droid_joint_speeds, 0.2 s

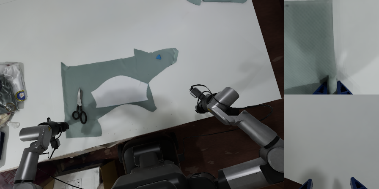R joints -80 -102 84 -113 80 -70 88, 297 -389 121, 0 0 -100, 51 -86 0, 40. L joints -70 84 -89 -78 -75 -59 93, 371 453 20, 0 0 -100, 15 99 0, 9. Camera 380 -63 1098, 6 -1 -100, -25 -97 0

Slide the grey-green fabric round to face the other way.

[0.00, 0.00, 0.00, 0.00, 0.00, 0.00, 0.00, 0.61, 0.06, -0.04, 0.05, 0.24, 0.14, -0.04, 0.36, 1.00]
